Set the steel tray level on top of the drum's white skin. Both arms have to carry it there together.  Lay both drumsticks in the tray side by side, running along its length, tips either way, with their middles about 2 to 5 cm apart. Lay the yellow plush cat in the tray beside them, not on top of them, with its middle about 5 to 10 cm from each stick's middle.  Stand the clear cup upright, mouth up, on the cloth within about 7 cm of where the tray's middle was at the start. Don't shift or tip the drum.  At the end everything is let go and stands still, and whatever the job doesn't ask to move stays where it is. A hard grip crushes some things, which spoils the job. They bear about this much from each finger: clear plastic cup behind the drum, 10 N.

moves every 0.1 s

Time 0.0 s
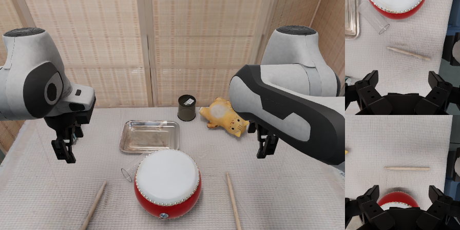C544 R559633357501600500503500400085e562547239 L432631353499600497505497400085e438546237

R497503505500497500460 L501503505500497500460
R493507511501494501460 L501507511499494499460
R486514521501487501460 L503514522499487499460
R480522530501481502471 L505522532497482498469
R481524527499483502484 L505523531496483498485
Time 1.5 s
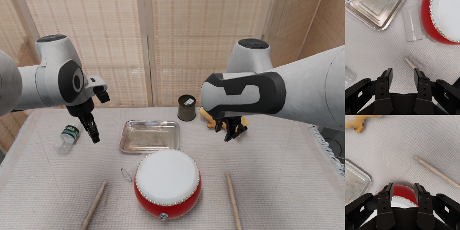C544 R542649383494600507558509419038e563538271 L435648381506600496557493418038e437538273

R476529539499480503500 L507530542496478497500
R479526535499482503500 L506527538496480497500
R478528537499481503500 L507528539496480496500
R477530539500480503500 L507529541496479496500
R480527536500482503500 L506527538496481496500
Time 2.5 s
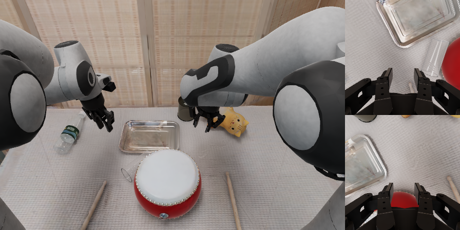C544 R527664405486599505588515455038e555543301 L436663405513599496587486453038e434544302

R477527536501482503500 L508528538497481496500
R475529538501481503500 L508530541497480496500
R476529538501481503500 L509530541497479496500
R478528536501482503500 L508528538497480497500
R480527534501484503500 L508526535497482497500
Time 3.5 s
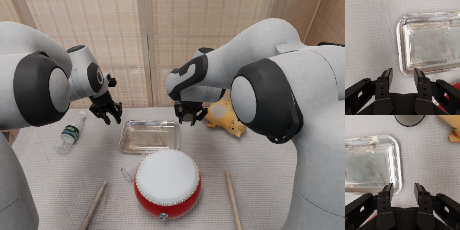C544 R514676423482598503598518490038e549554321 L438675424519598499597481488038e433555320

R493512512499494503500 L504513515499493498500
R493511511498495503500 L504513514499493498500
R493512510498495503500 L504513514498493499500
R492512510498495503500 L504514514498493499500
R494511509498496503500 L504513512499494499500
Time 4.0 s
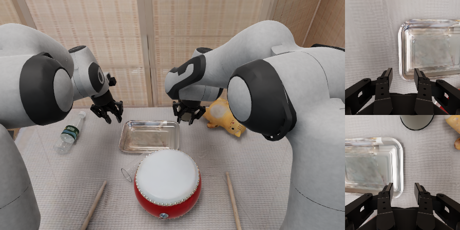C544 R512677425481598502598519496038e549556324 L438676427520598499598480493038e433557323

R495510506498497503500 L504512509499496499500
R496509505498498503500 L503510507499496499500
R497507503498498502500 L503509506499497499500
R497507503498499502500 L503508507499497499500
R497507502498499502500 L503509506499497499500
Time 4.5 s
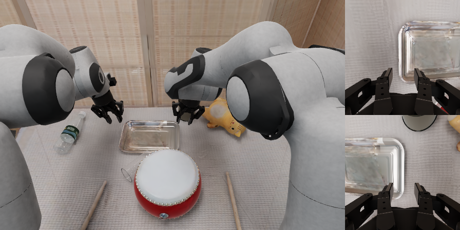C544 R511678426481598501598519497038e549557325 L438677428520598499598480495038e433558324

R498507503 L503508506
R499505502 L502507504
R499503502 L501504503
hold
hold
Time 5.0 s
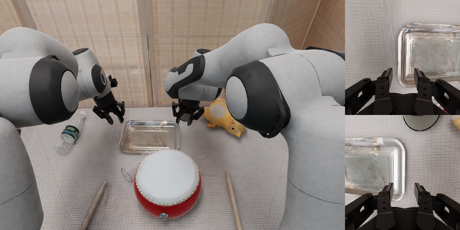C544 R511680427479598500598521497038e549559327 L439680429521598499598479497038e433560326

R499498499 L499497499
R500498498 L500497498
R501499498 L500498497
R501499498 L500498497
R501499498 L500498497
R501499498 L500498497
R501499498 L500498497
R501499498 L500498497
R501499498 L500498497
R501499498 L500498497
R501499498 L500498497
R501499498 L500498497
R501499498 L500498497
R501499498 L500499497
R501499498 L500499497
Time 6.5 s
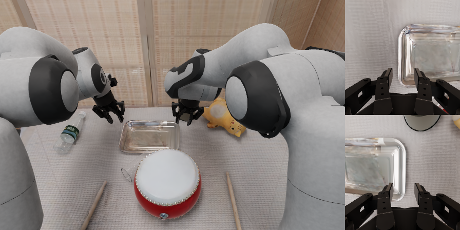C544 R511680427479598500598521498038e549559327 L439679429520598499598480497038e433559326

R501499498 L500500497
hold
hold
hold
hold
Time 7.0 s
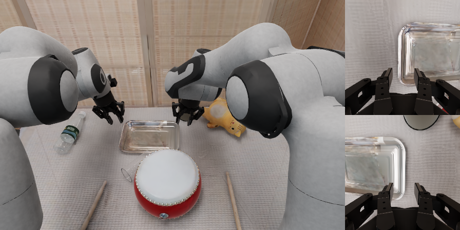C544 R511680426479598500598521497038e549558327 L439679428521598499598479497038e433559326

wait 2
R497508502 L501508502
R495516503 L502516503
R491530505 L505530505
R488541508 L507541508
R487539509 L507540510
R487540509 L508542511
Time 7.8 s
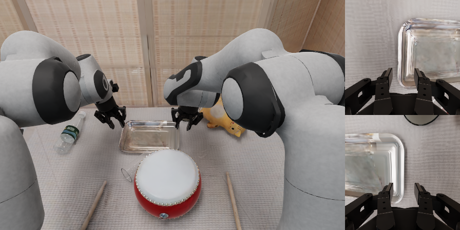C544 R510688425480598499598520497038e548561330 L440686427520598498598479498038e434561328

R487535510 L507539511
R487531512 L507535512
R488524513 L506528512
R488521513 L505524513
R489519513 L505521513
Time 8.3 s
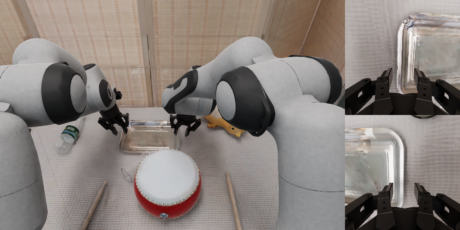C544 R509696425480598499598520497038e546565333 L442695427520598497598480498038e434565331

R489518512 L504520514
R490518512 L505520514502502499500
R490518512 L505520514502502499500
R490515512 L504518514502502499500
R490515512 L504518515502502499500
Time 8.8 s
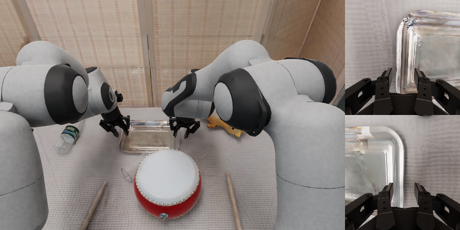C544 R508699425480598499598520497038e546567335 L442698426520598497598479498038e434566333

R489515512 L504519515502502499500
R490514512 L503517515503502499500
R490512511 L503516515503502499500
R491510511 L503514514502502500500
R491509511 L503512514502503500500
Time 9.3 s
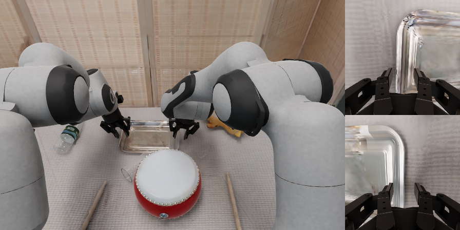C544 R508701425480598499598520497038e545568336 L443700427521598497598479499038e434568334

R491508511 L502511514502503500500
R491508511 L502511514502503500500
R493508510 L501511512
R495507507 L501509509
R498504504 L501506505
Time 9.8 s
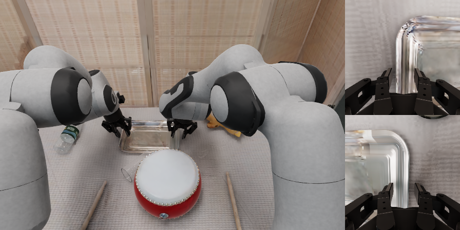C544 R505703428479598500598521498038e545570338 L443703430521598498598479496038e434570336

L500501502
R500498500 L500497500
R501496499 L500495499
R501497498 L499495498
R501497497 L499496497
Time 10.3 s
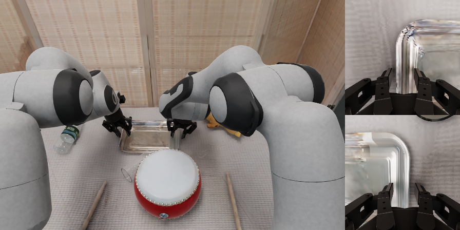C544 R505704429479598500598521498038e545571338 L443703431521598499598479496038e434571337

R501497497 L499497496
R501497497 L499497496
R501497497 L499497496
R501497497 L499497496
R501498497 L499497496
R501498497 L500497496
R501499497 L499498496
R501499496 L499499496
R501500497 L500499496
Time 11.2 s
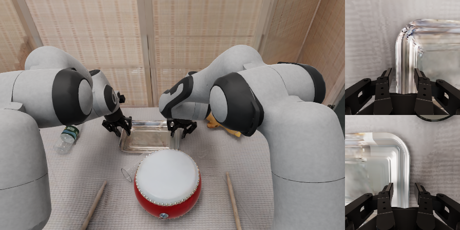C544 R505703428479598500598521498038e545571338 L443702431520598499598479496038e434571336

R501500498 L500500497
hold
hold
hold
hold
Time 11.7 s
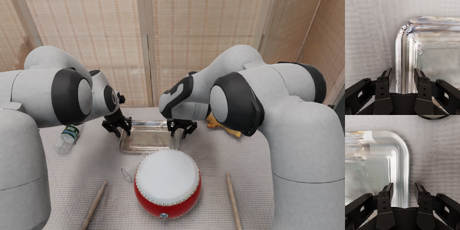C544 R505703428479598500598521497038e545571338 L443702430520598499598479496038e434570336

R500500500500501500462 L500500501500499500462
R500500500500501500462 L500500501500499500462
R500500500500500500465 L500500501500499500463
R500500500500500500480 L500500501500500499478
R497501500500500501486 L505501501500500499486
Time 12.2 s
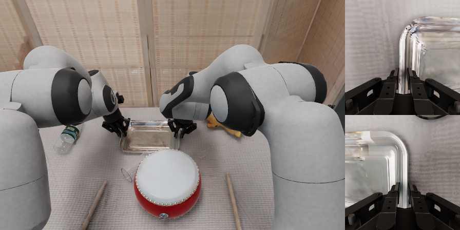C544 R506703428479598500598520496015e545570337 L442702430520598499598480496014e434570336

R497500500500500501486 L505501501500500499486
R497500501500500501486 L505501501500500499486
R497501501 L505501501
R497491501 L505492501
R497482501 L505482501
R497463501500499501490 L504464500
R497446502500498500490 L504447499500498499490
R497432502500497500490 L503432496500497500490
R496425503501496500490 L503425493500495500490
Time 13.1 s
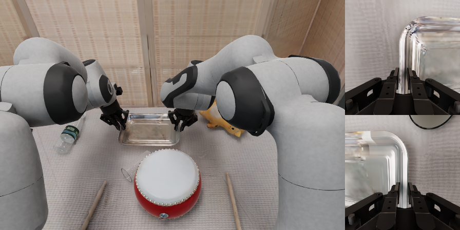C544 R506689429478598500597522497014e547564333 L442689431522598499598478496014e434564331

R497424501500494499490 L504423489500494501490
R498427499500494498490 L504425485499493501490
R501434489500492498490 L508432472499492502490
R503441480500492498490 L510438462499491502490
R506459470500492498490 L513457452499492502490
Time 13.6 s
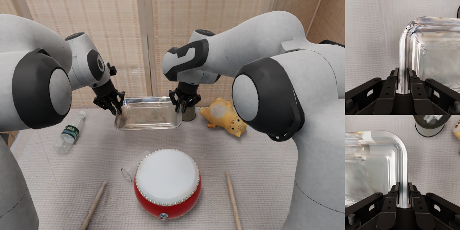C544 R508662427477597499597523503014e550554321 L444662425523597501597477502014e435552316

R507475462500493498490 L515472446499492503490
R508487457500493498490 L516483443499493503490
R505495467501495498490 L513492457500495503490
R505500468501495498490 L513497458501495502490
R506502467502496499490 L513500458501495502490
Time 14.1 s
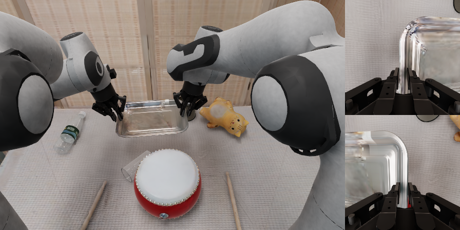C544 R512657414479598496597522508014e553547310 L448657409522597500597478507014e437544301

R507504464502495499490 L515502454501495502490
R506503472502496500490 L513500465502496502490
R506502470502496500490 L514500463502496501490
R507502468503496501490 L514499461502496501490
R508503464503496501490 L515501456502495501490
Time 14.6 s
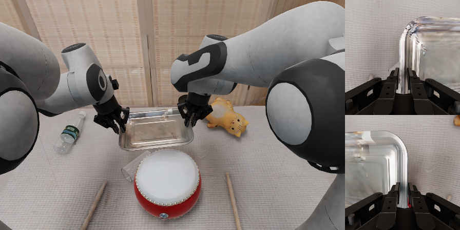C544 R516659403480598495597521511014e555543302 L452659395521598500597479511014e438541290

R505502472503496501490 L513500465502496501490
R506501470503496500490 L513500463503496500490
R506501469503496500490 L514499461503496500490
R507502464503496501490 L515500456503495501490
R505502473503496501490 L513499466502496501490
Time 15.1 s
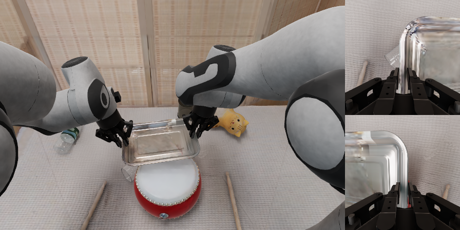C544 R520661390480598494597521514014e556540293 L457661381521598500597479514014e438539279

R506501471503496501490 L514499464503496501490
R507501469503496501490 L514499462503496500490
R508502466503496501490 L515500459503496500490
R505501473503497501490 L513499467503496501490
R505500475503497501490 L512499470503496501490
